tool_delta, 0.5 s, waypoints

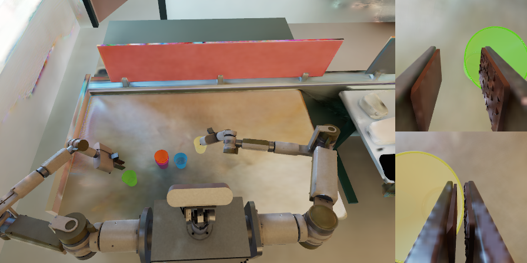R 58 1136 678, -31 86 40, 90 14 40, 4. L -409 1194 550, 51 86 5, 31 -12 -94, 27. Camera 1335, 0 84 54, 100 -1 0

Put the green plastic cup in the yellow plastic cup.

R546309516511498481496 L484503506498499501499
